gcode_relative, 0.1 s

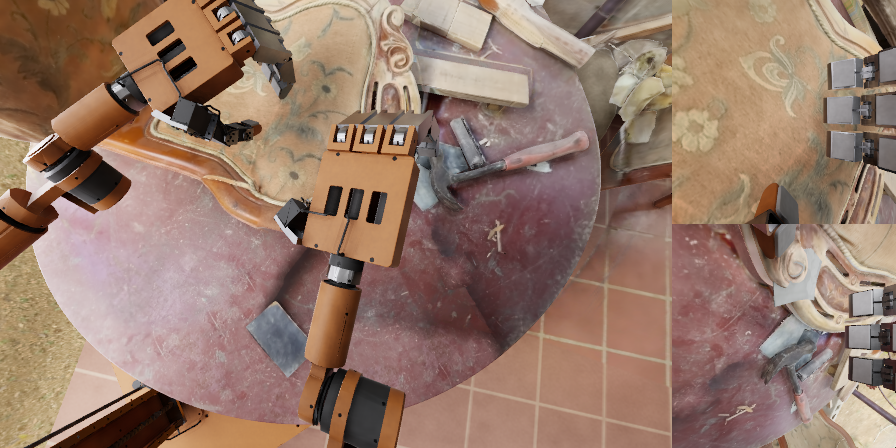R 557 169 104, 23 -13 -97, -97 9 -24, 84, tips -132 -42 140, -188 -137 128, -164 -166 126, -139 -192 113. L 470 393 114, 8 0 -100, 67 74 6, 61, tips -132 57 131, -154 125 129, -129 152 129, -104 177 117. Camera 433 63 565, 11 18 -98, 87 -50 1

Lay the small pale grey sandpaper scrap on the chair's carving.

T1 G91 G1 X-3.2 Y-2.8 Z2.9 A0.5 B0.5 C0.7 S87.8
T2 G91 G1 X0.0 Y0.0 Z0.0 A0.0 B0.0 C0.0 S59.7
